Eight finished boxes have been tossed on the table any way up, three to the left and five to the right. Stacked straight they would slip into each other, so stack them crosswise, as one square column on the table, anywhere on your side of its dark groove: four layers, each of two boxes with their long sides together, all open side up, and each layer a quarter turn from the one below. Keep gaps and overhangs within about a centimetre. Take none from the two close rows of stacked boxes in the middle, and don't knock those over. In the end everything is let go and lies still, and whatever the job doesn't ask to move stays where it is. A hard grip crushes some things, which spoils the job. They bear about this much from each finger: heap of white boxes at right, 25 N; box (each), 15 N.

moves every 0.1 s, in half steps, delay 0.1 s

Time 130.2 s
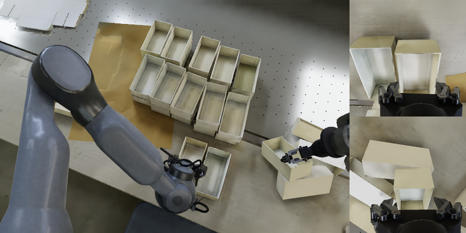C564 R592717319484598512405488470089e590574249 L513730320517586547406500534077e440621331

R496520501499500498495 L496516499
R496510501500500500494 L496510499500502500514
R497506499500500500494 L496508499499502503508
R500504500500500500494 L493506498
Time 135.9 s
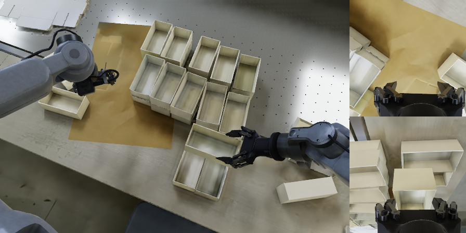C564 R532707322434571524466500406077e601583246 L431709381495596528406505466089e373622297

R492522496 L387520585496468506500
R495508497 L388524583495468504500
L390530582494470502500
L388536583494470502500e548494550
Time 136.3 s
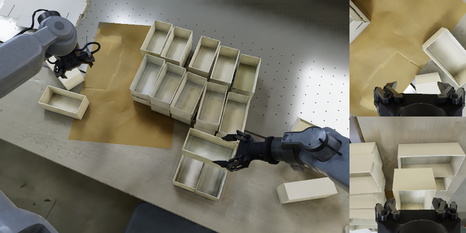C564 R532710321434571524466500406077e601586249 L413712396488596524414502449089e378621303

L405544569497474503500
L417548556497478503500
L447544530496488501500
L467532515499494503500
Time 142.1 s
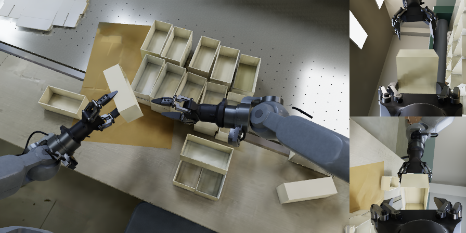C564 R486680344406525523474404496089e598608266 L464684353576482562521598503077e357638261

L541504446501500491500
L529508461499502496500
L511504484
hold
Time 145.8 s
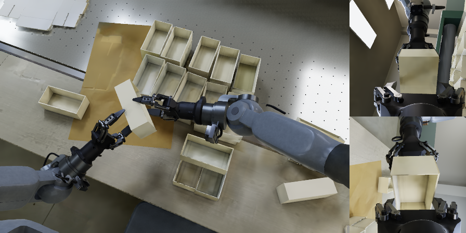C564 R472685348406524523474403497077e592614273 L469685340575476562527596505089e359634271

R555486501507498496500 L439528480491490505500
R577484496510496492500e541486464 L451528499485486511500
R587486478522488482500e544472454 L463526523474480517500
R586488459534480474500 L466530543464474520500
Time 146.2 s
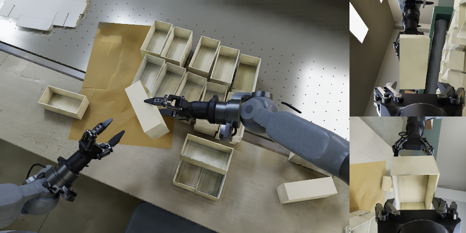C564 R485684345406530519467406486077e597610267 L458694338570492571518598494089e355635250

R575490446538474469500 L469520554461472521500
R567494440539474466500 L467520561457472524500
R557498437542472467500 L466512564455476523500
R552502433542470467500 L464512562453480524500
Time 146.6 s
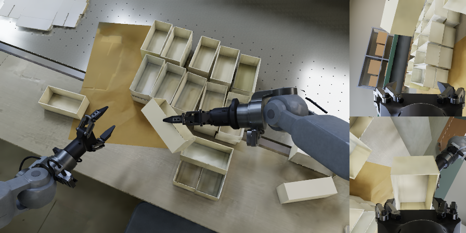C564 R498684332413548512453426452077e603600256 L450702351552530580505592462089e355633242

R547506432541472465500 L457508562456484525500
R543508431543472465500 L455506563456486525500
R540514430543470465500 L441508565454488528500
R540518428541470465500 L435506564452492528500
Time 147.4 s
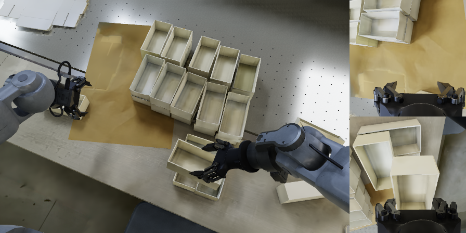C564 R514696307439577518461491408077e608584236 L427711368518590540483543411089e359632271

R509548470510492491500 L405524537461502534500
R501536483 L404528534464504533500
R500520494 L416540519471504526500
R501508496 L430546512480504521500
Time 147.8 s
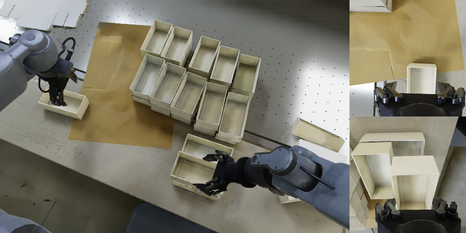C564 R516704303443580521466500406077e609585236 L409716375497599513472511405089e367630289

L456542502487502513500
L479534501494498506500
L492518501
L497508497
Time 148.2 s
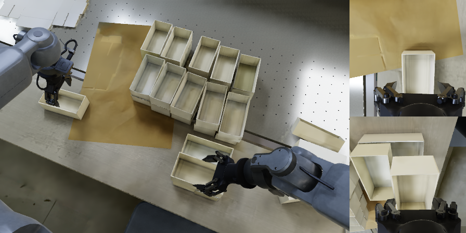C564 R516704302443580521466500406077e609586236 L401723376489599505471502404089e371630295

hold
hold
R499508498 L497512499
R499512498 L497522497
R500528500 L494534496
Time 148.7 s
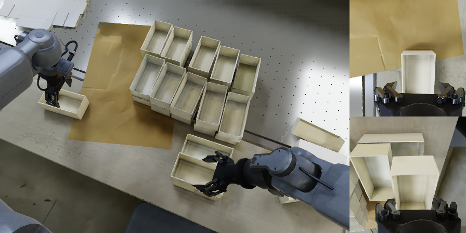C564 R516705302443579521466500406077e609586237 L401725376489599505471502404089e371630295

R500538500 L495542497
R501548497 L495534497499500503495
R501548497 L496522499499500503495
R501542497 L498510501498500501494
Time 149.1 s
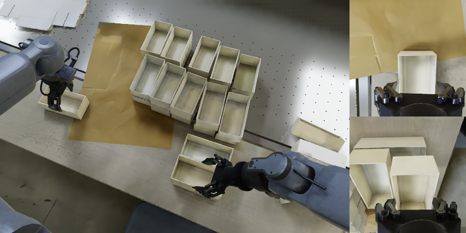C564 R516712303443579521466500406077e609590241 L400732376488599505471501404087e372631296

R499534498 L497504499498500501494
R499522498 L499502498500500500494
R499514498 L499502498500500500494
R501508502500500500514 L499502498500500500494
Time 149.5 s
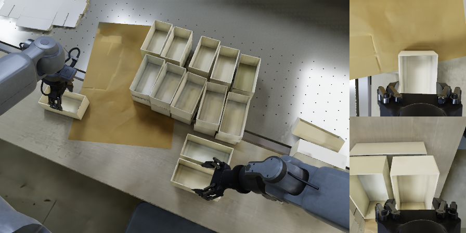C564 R516718302443579521466500406077e609593244 L400732376488599505471501404079e373630297

R501506502500500500508 L497502499500500500494e503490503
L497502499500500500494e503490503
L497502499499500503495
L499502498498500501495
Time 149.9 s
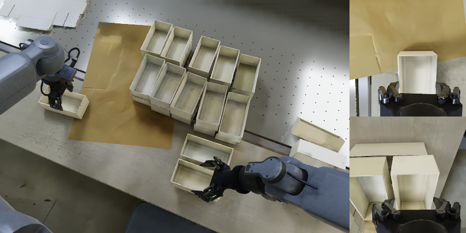C564 R516719302443579520466499406085e609593244 L400732376488599505471501404077e373629297

L499500498500500500507
hold
hold
hold
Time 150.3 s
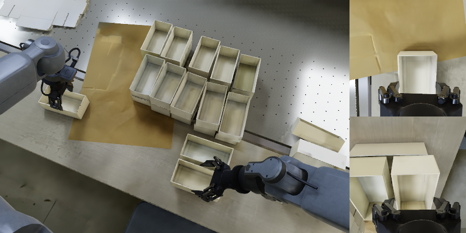C564 R516719302443579521466500406085e609593245 L400732376488599505470501404077e373629297

hold
R500498500506500498500
R500496500510500497500
R498488494519498494500
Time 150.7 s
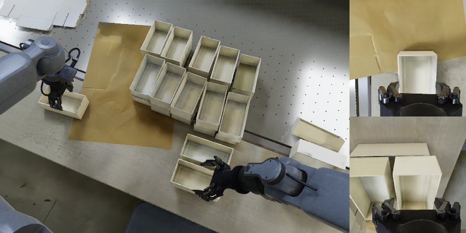C564 R516719303444579523466503406085e609593244 L400732376488599505471501404077e373629297

R501484497530500490500
R499484490529500491500
R499486485525500492500
R502490493517500494500
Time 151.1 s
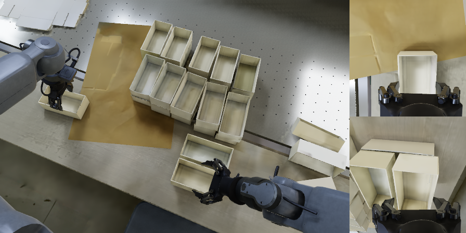C564 R517717303449577539467524409085e610592241 L400732376488599505471501404077e373629297

R501494497508500498500
R506496511
R508498516
R506498517
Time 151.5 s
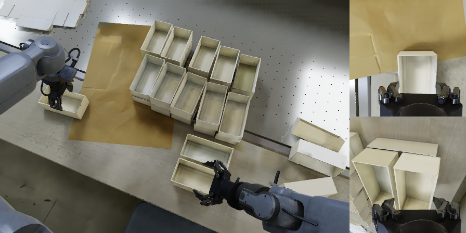C564 R518716303451576543467530410085e611592239 L400732376488599505471501404077e373629297

R504496511
R499498504
hold
hold
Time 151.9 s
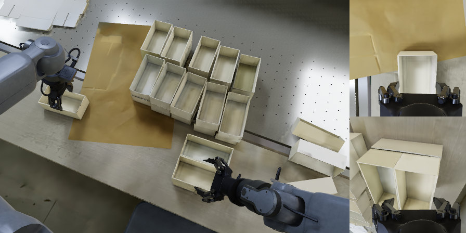C564 R518716305451576543467530410085e611591239 L400732376488599505471501404077e373629297

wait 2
R499486496 L500488500
R498474492 L500474500
R498450492 L509448503502502499500
R499434492500504500500 L518428503502506499500
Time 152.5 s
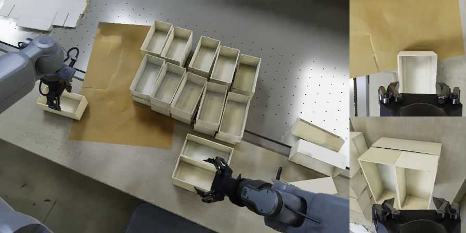C564 R518712304451576542467529410085e611589236 L400728374487599503471499404077e372629296

R518436509496522501500 L549422490504516499500
R532446521494534502500 L576426475504526499500
R552460529491548505495 L601434461501534497500
R564472529488558508495 L610440456501538497500
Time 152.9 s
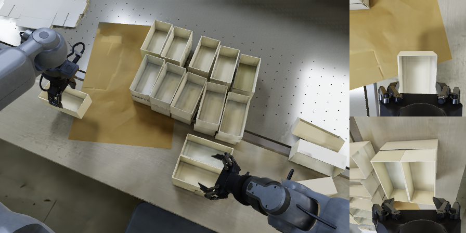C564 R523703306459578547450524417085e612585227 L410716369488599505459499409077e370627294

R569482526487562511494 L612448451504538499500e508472510
R570488521485562511494 L615452452504540499500e514464518
R570494515483560512494 L612458449503540501500
R575494516485562513494 L611462447503540501500
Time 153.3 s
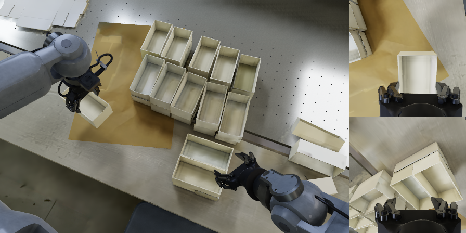C564 R538701310477582552416510446077e614586221 L432706358490599508436500423077e372622296

R577498511485562513495 L613464446502540499500
R576500507484562516500 L613462448502540499500
R575500503482562516500e510514480 L613464448502540499500e556434543
R578502500482562516500 L613468448502540499500e567422543
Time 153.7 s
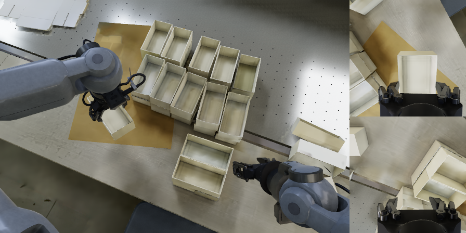C564 R556701311493588547400494496071e616587217 L458699345494599510415500447077e382614305

R575502497482560516500 L605470449503538501500
R575504492480560517500 L609474447502538499500
R577506490480562517500 L615474447504540499500
R580508487478562518500 L615478446502542499500e601426532
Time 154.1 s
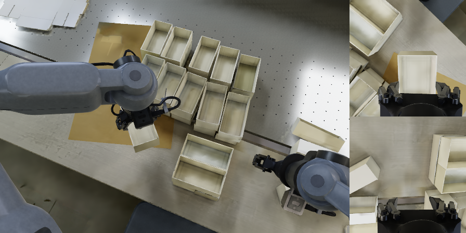C564 R568703309499593536408485536071e617589215 L477695335496599512405500468077e395603312

R579510483478560518500 L614480444502542499500e609422523
R579510483478560516500 L608480452504538501500
R576514475476560516500 L613484446502538499500
R575518473477558518500e515528493 L617486447499540498500e613460511
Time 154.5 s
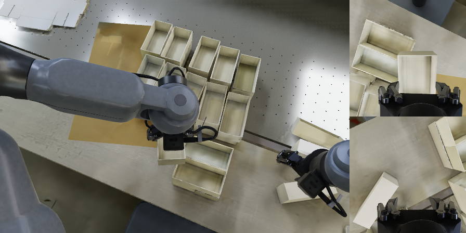C564 R583705305499598520435484575071e618590213 L500691322499599513400499497077e417591318

R574526468476558516500e516534492 L617496447499540498500e617462504
R571530466474558517500 L615500452504538499500
R555536469478546516500 L597514456501532497500
R549544471483538512500 L582526462499526498500
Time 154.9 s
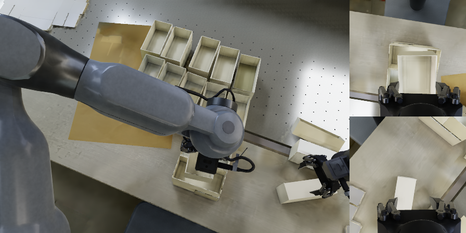C564 R597710299491600504472494596071e620595213 L522692311502599513403499524077e439586320

R526542477489522506500 L549528477499514498500
R513536487494510502500 L528524489501506497500
R501520496 L512512498
R501508496 L506504498
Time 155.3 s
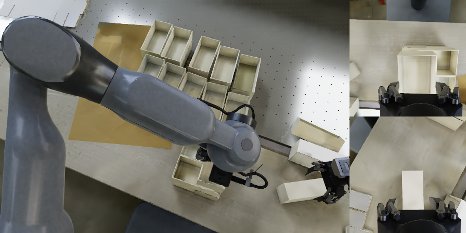C564 R602717295487599499486499599071e621598215 L530697307504599513405500533077e449588321

L507498502
L507498502
L506498500
L506498500
L504498501
L504498501
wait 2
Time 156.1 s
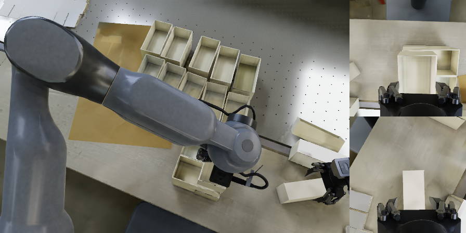C564 R602717295487599498486500599071e621598216 L531698307504599513406500533077e450589321

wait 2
R503506503 L500506500
R504512507 L502512499
R501528504 L500522500
R498540501 L501532502
R497540497 L499532503e507532515
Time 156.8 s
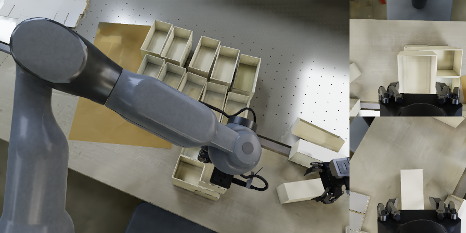C564 R602721296487599499487499599071e621599217 L532700307505599513406501534077e451590322

R497534497 L496528501e503534516
R499524498497498499495 L497518499
R499516498497498499495 L498510501
R500508500500500500494 L499506503500500500514
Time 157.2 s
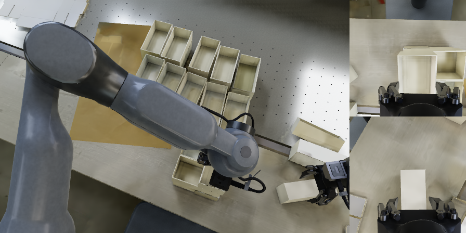C564 R602727296487599498486500599069e621601220 L532705307505599513406500534077e452595324

R500504500500500500494 L497504503500500500513
R502502499500500500494 L497504503501500502510
R502502499500500500494 L496504501e497512505
R502502499500500500494 L496502501e496512506
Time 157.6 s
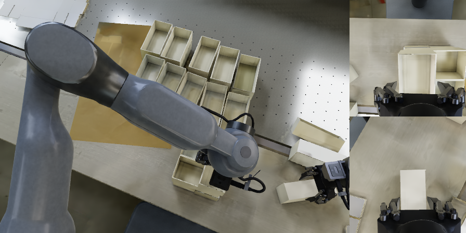C564 R602727296487599498486500599060e621601220 L532706307504599513406499534089e452596324

R502502499500500500494
R500500500500500500494
R500500500500500500494
R500500500500500500494
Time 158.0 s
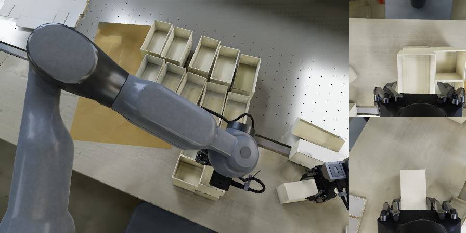C564 R602727296487599498486500599053e622601220 L532706307504599513406500534089e452597324

R500500500500500500494
R500500500500500500494
R500500500500500500495
R500500500500500500495
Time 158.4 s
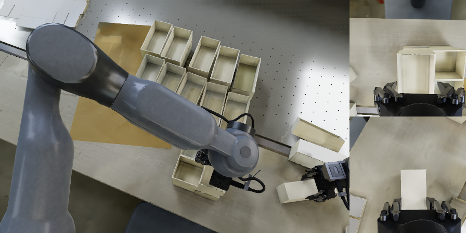C564 R602727296487599498486500599051e621601220 L532706307504599513406500534089e451596324

R500488500500500500507 L499486498
R500476500 L499472498
R495446504501498502500 L499440492499500498500
R489424506504498505500 L496416482499500496500
R470408516515498514500 L493390465501504485500
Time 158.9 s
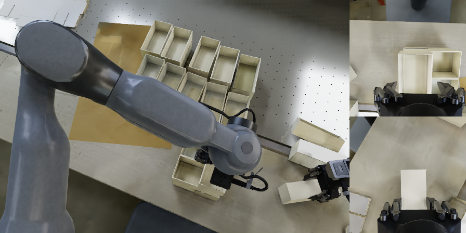C564 R601721295486599497486501599051e622600216 L531698306504599512405500533089e448593323

R451402516523496524500 L484382446503506476500
R434406517529494531500 L472376448506508473500e394440459
R429412521534494533500 L463376457506510473500e379448451
R420420520538492532500 L457384491507512477500
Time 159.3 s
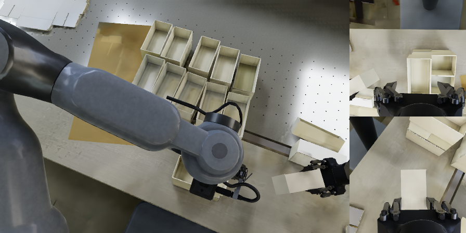C564 R588701299466593514483479596051e624604199 L526670296524596513408517536089e427584316

R418426520541492529500 L454396519507512483500
R413434518544490526500e504588417 L454422559504512494500
R411440519548488524500e500592424 L457440588504512501500e422512469
R406446516549484522500 L471476598501506504500e455506477
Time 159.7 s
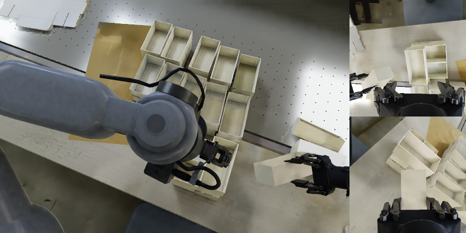C564 R571687303448576538482446583051e625618184 L516653306530594514414521547089e407584311

R407454512548484518500 L481504595500502506500
R407460512549482514500 L492524559
R408468509547478510500 L501528529
R408478507546474506500 L502520506e502486493
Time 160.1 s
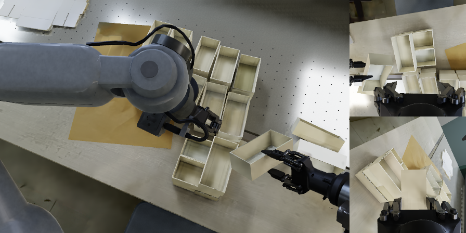C564 R555678307437556553479421558051e624627177 L514654319528595514414518547089e403586309

R410484506547472503500 L500508500e501478485
R408494503544466500500
R410502500543464496500
R414510501540462493500e514450607
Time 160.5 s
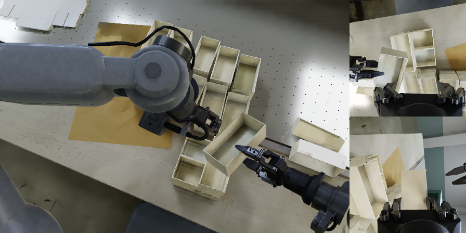C564 R538673310424533556472406519051e625623184 L514656320528595514414519547089e403584308

R415512503539460491500
R428516505533464491500 Le501484489
R439518501525468492500 Le500482487
R459512503515478495500
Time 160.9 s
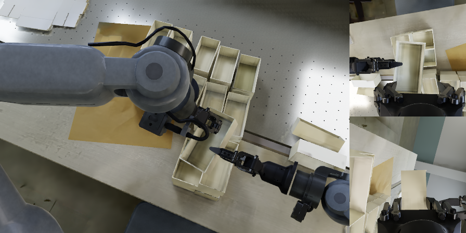C564 R523674310413524543467407484051e627615204 L514656320528595514414519548089e404583307

R473508502510486497500
R488504502506492498500
R494502502
hold
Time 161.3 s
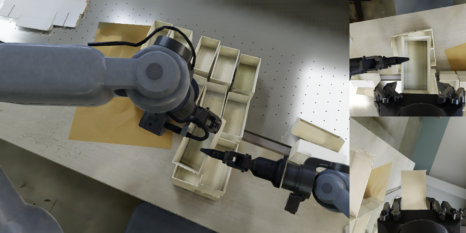C564 R518675311410523536467409475051e626614213 L514656320528595514414518548089e404582307

hold
hold
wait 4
L503510501
L505518503
